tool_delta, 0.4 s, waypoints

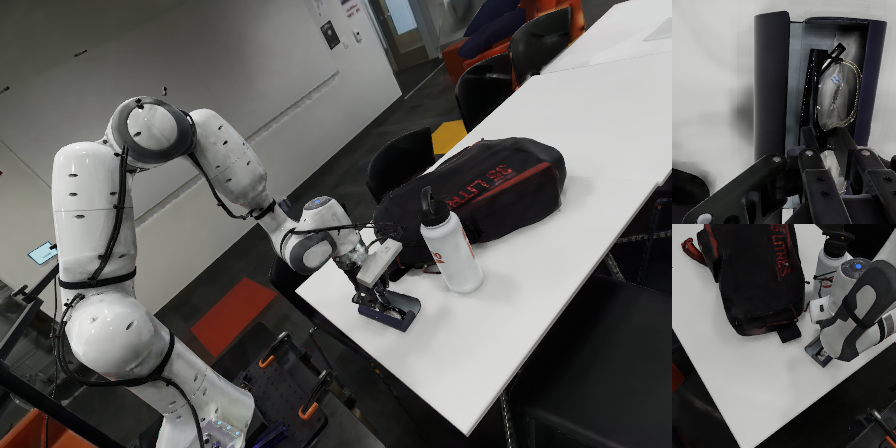R -210 647 710, 2 100 -4, -69 -1 -72, 16. Camera 681, -24 44 86, 88 48 0

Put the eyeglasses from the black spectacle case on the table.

R499500506501501501484
